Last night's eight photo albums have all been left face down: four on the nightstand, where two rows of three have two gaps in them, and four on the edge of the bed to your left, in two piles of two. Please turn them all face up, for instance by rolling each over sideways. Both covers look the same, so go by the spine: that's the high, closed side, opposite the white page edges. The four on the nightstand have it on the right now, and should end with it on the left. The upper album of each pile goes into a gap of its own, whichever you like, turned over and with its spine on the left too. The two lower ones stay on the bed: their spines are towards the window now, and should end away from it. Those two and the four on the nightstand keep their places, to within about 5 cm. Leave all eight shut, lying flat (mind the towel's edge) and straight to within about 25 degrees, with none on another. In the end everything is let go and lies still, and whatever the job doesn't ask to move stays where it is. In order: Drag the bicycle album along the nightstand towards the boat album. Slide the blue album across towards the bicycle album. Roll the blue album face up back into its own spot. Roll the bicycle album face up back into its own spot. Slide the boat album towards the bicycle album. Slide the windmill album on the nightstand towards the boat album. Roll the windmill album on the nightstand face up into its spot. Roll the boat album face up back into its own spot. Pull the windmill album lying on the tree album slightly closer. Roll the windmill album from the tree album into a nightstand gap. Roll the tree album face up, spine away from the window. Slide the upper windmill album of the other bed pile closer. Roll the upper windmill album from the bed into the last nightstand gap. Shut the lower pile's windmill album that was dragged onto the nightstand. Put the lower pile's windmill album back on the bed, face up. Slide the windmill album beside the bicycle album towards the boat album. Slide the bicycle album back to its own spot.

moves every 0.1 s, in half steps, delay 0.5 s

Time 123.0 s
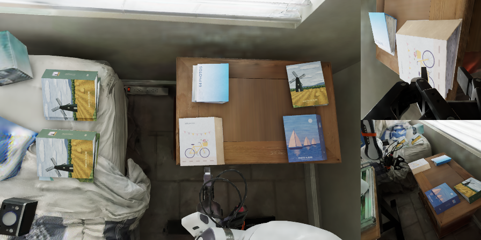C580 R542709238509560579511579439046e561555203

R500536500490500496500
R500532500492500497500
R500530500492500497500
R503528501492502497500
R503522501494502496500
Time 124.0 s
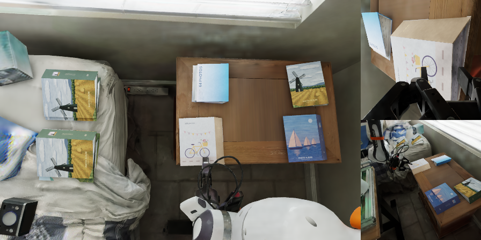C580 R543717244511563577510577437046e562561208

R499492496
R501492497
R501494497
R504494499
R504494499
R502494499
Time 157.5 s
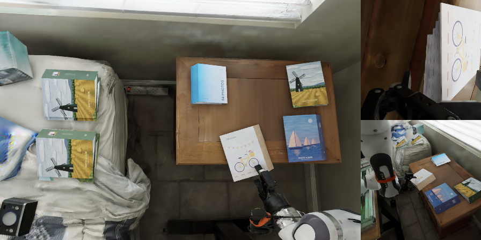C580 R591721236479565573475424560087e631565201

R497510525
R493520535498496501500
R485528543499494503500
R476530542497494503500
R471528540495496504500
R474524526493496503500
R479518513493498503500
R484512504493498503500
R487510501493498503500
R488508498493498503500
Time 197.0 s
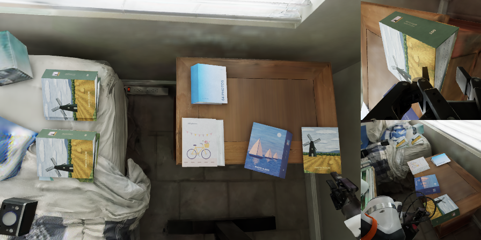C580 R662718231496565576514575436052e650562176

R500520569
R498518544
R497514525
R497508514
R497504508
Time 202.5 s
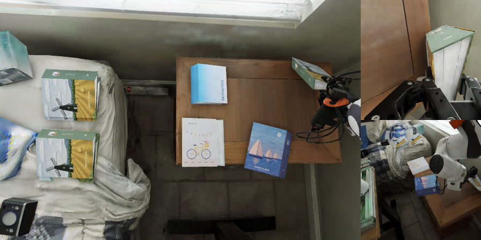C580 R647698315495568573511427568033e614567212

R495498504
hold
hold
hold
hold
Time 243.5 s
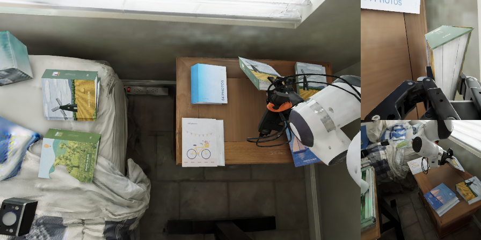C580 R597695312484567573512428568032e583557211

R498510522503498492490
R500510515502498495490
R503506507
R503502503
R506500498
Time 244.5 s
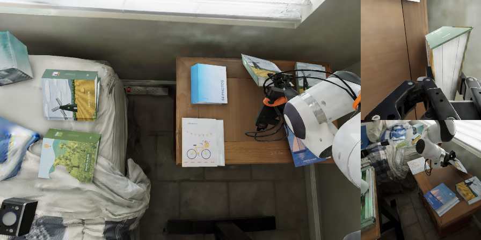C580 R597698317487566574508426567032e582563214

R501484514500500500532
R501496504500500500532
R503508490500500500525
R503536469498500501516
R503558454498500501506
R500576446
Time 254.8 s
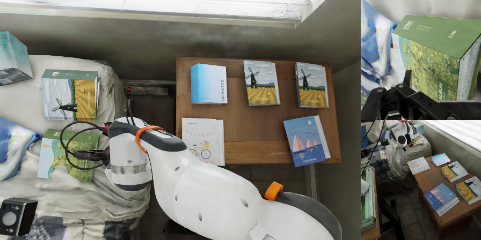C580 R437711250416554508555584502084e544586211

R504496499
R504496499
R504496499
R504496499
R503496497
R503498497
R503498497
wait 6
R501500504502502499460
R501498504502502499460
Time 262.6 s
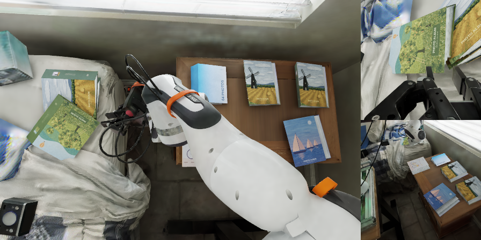C580 R457700277411545494527563573032e553582214

R499498492486496503500
R498498490490494502500
R499500487491494504500
R500500489493494503500
R501502493494496502500
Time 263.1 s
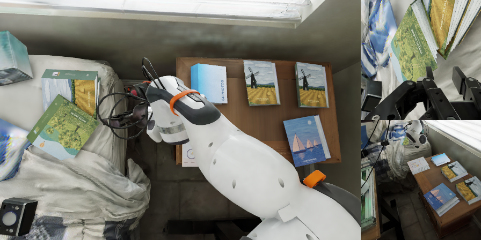C580 R457704278410544494538583540032e553587216

hold
hold
hold
hold
hold
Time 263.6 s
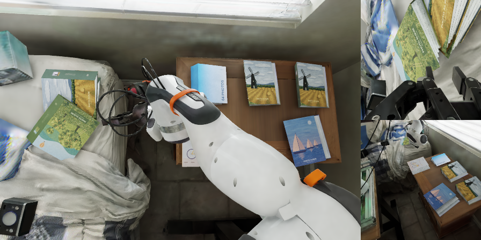C580 R457704277410543491537585537032e554588217

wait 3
R490502502504480499500
R483502505506460498500
R473508509507448495500
R466518511509444494500
R459530506507458495500
R454538497506472498500
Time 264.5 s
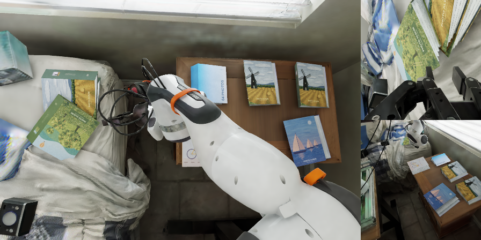C580 R456704276410542488535586538032e553590217

R457538494504486499500
R465532493502492499500
R478518498
R489508504
R494500507
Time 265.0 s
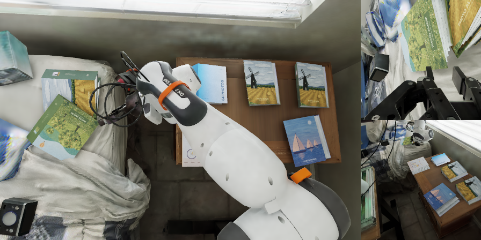C580 R452704276418545464524584549032e551600217

R499498507
R497498503
hold
hold
hold
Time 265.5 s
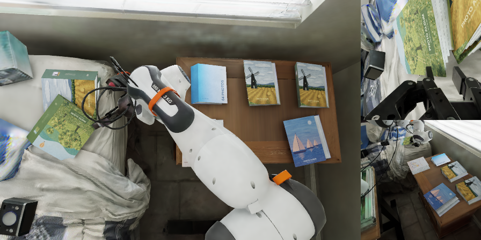C580 R448708275419545462523584550032e549608216

hold
hold
hold
hold
hold
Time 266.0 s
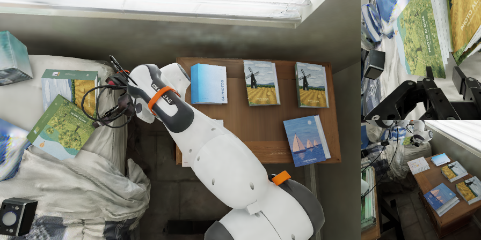C580 R448708275420545461522583551032e548609216

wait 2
R501498502501502502468
R501498502501502502468
R501498502501502502470
R501498502500502500480
R501500502500502500489
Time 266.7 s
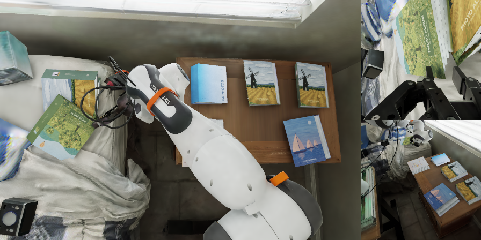C580 R448708275420546461523583551032e548610216

R503502503502502499490
R503502503502502499490
hold
hold
hold
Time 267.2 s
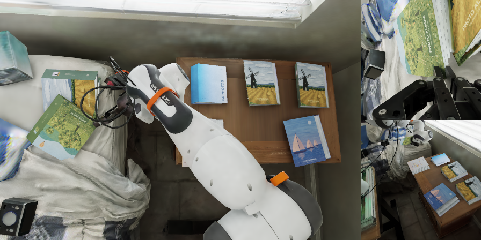C580 R447708275419545461522584550011e548610216

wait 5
R505502496499506498490
R508502488499510498490
R512502476497516497490
R516500465494522496490
R521500451491526495490
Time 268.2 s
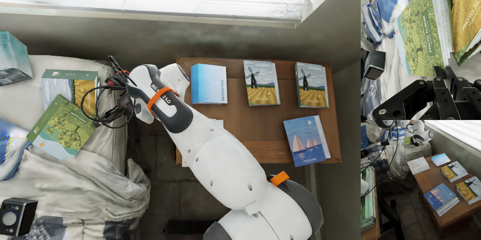C580 R448708275419545462522583550011e548608216

R524500441489528494490
R526500429487532494490
R525498423486532493490
R522498416485534495490
R519498413485536495490
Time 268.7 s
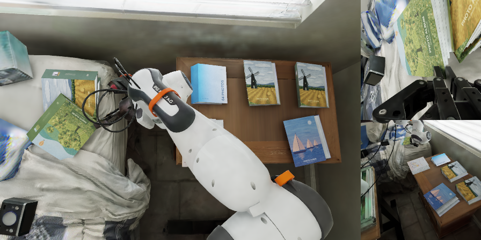C580 R448708273416544470527584547011e548600216

R515498412485536495490
R510498412484536498490
R505498416484536498490
R499498421485536500490
R493500428487536501490
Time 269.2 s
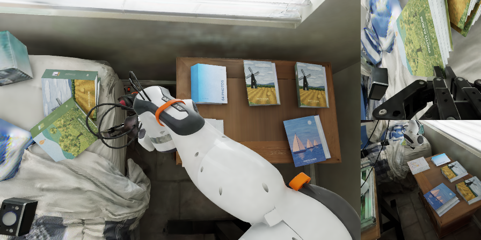C580 R451708263411545487539586533011e550586214

R486500432488536503490
R481498441493532503490
R477498449495530504490
R473496459497526503490
R467494466500524504491
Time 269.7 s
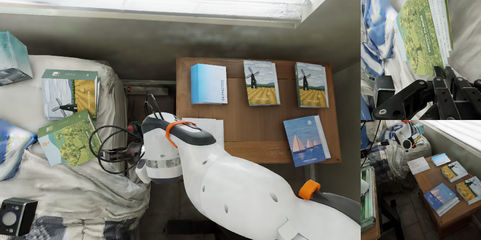C580 R453708247411546506546587514010e551577212

R465490477502518506490
R465488482503516507490e486504493
R468488491504510509490e493508499
R471488503504508509490
R474488510504506509490
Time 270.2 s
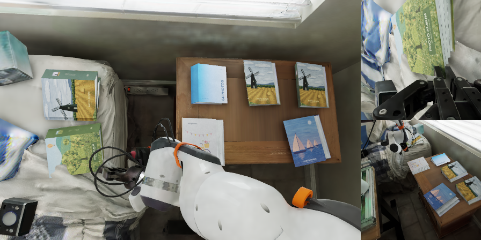C580 R452710236415549521550587500010e550574210

R474488515504504509490
R474488517504504509490
R474488517504504509490
R474488517504504509490
R476488516504502509491
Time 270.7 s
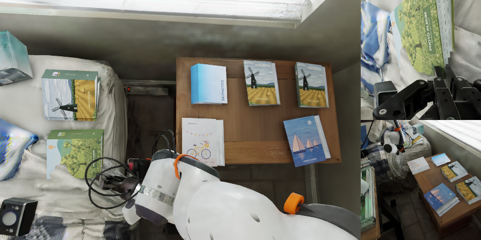C580 R451711231417550525551586498010e548574209

R480492514503502507491
R484496513
R487498510
R492500507
R495502504
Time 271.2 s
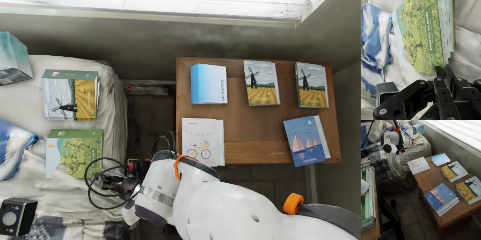C580 R450709232416548527549587498009e548574209

hold
hold
R501502497
R503502497
R503502497
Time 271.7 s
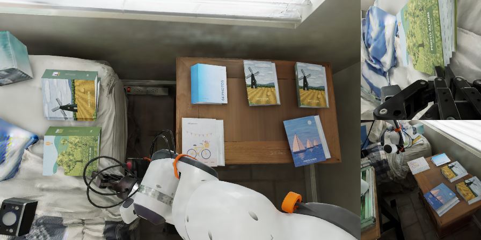C580 R448709233415545528546589498008e548575209

R503502497
R503502497
R503502497
R503502497
R503502497
R503502497
R503502497
R510500494499498498540
R519498493499498498540
R530490488499498498540
R537478490500500500540
R528474521517478500540
R514470551532458500540
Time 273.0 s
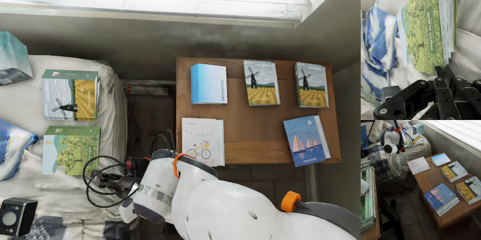C580 R447709234415545528546589498009e548575209

R504472587533444497538
R498478615526442494529
R494488614499462487519
R490498605477484481510
R479510577465502482500
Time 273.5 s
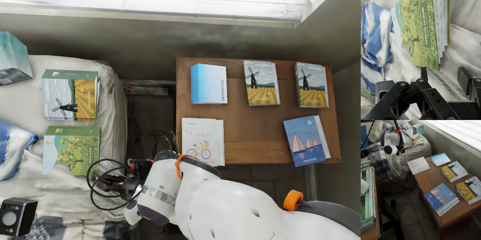C580 R451710232414546522548587507055e549575210

R472518554459512484500
R476518531470512488500
R481516516480508493500
R488512509490504496500
R495506509492504497500
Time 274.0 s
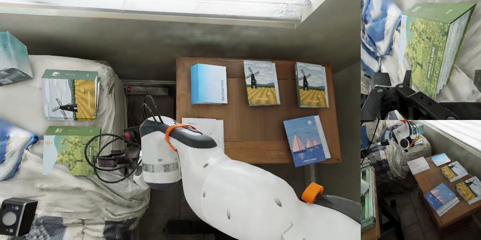C580 R452707251414550503550584521084e551576212

R497502510
R497498510
R497498508
R496498506
hold
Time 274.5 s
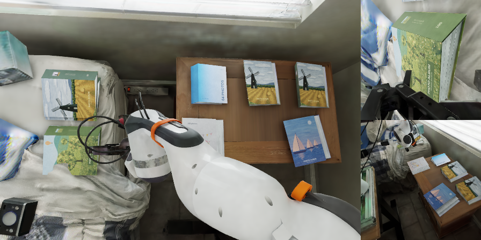C580 R449709254416554501554584509084e549579212

hold
hold
hold
hold
hold
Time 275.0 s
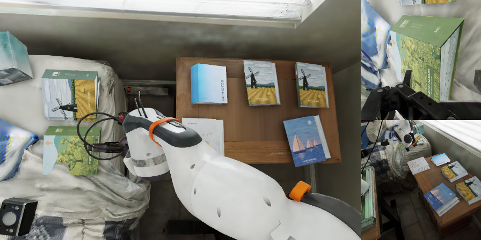C580 R449709255416555501554584506084e549580212

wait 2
R487506499
R473512498501498502500
R459518499
R448524499
R442516501
R441508502
R457502504
R473498507
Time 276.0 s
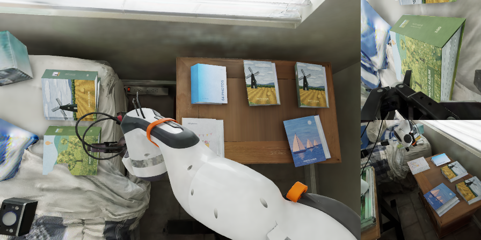C580 R447710255416554500554584507084e547581211

R488500509
R497500510
R499502507
R500502504
R500502504
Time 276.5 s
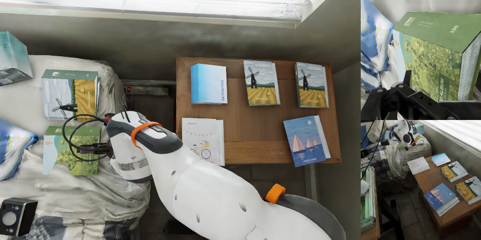C580 R438711254416554499554584507084e543585210

hold
hold
hold
hold
hold
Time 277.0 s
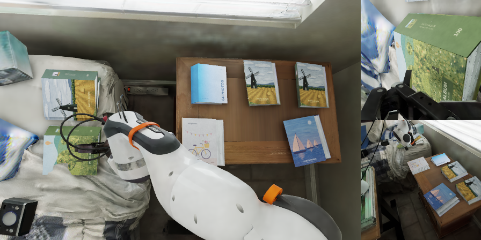C580 R438711255416554500554584507084e543586210

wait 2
R504496499500500500460
R510494498500500500460
R514480499500500500460
R516466498500498500460
R514438497500498500460
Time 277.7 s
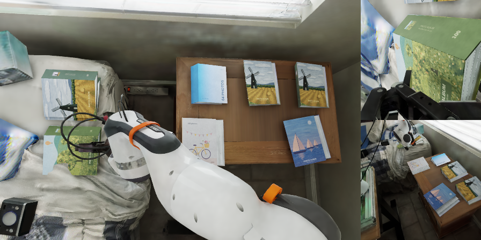C580 R438712255416554500554584507084e543587210

R512412493500498500460
R509382490500498500460
R507362484499498498460
R512392480499498496460
R519430477500498494465
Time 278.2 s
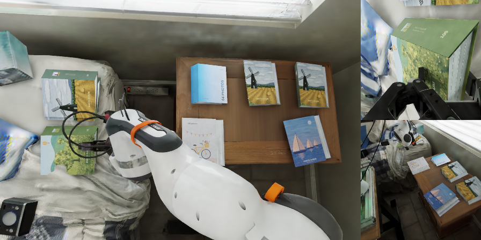C580 R439710257416554501554584507048e544584210

R525468477500498494469
R525490477499498496471
R518492480497498499471
R517490483497498499471
R515490483
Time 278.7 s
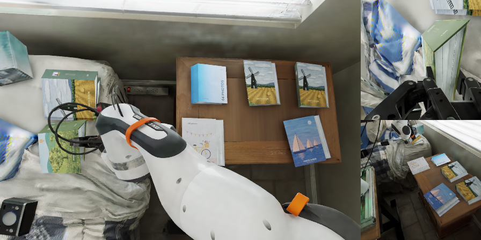C580 R436692259415553501553585508029e546575208

R512490487
R507492491
R501492497
R496494501
R493494505
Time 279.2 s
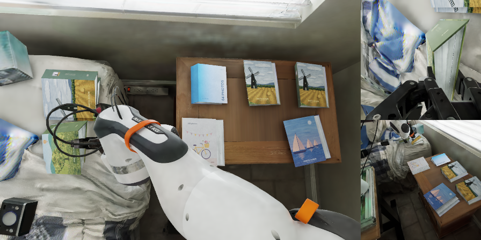C580 R438691257416554501554584507029e547572207

R491494506
R491494506
R491496506
R493496505
R493498505
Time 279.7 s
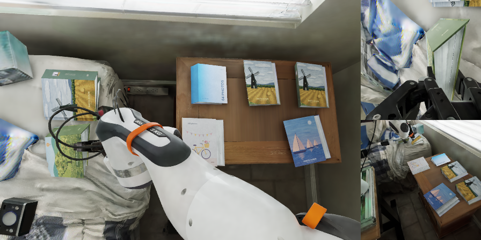C580 R440691255417555500555583507029e548570206

R494498507
R495500504
R495502504
R496502501
R498504501
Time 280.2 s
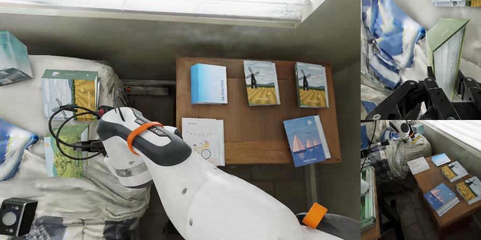C580 R440690255416554499554584507029e548570206

R498504501
R498504501
R499504503
R494480502528484510490
R488456503556466521490
R487440501588446527490
R491430499609436530490
R497430499623436528490
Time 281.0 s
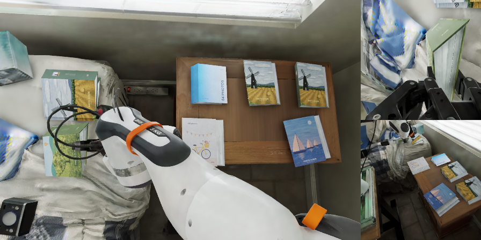C580 R439690255416554500554584508029e547569206

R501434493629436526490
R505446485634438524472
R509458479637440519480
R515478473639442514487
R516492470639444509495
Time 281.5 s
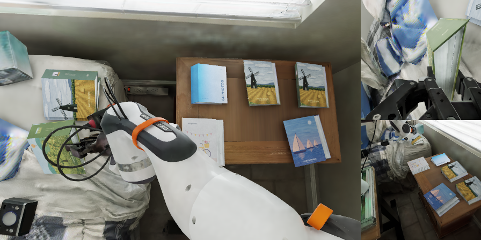C580 R435682256409542497532573561028e548569206

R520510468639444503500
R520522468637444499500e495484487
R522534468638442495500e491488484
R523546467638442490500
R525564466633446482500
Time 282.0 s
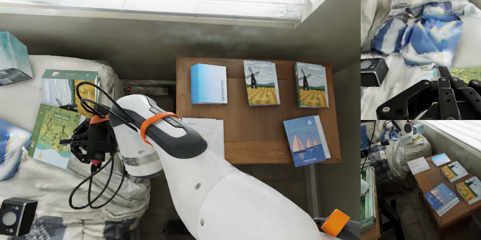C580 R434674256406533494494500600000e549566205

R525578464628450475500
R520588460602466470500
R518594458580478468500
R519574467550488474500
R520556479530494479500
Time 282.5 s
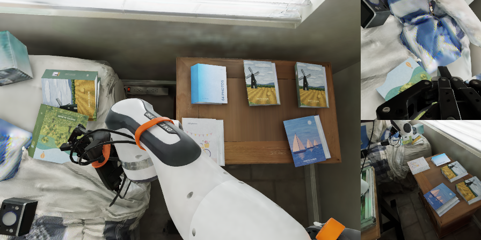C580 R434678253408538492465427558000e546565202

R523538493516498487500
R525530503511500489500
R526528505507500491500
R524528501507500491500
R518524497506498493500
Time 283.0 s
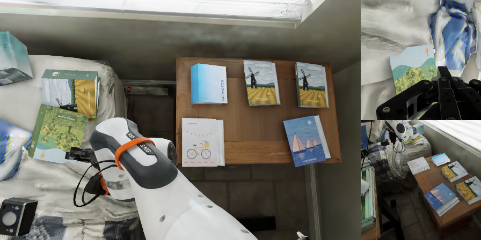C580 R433688247414551500449415514000e540566198

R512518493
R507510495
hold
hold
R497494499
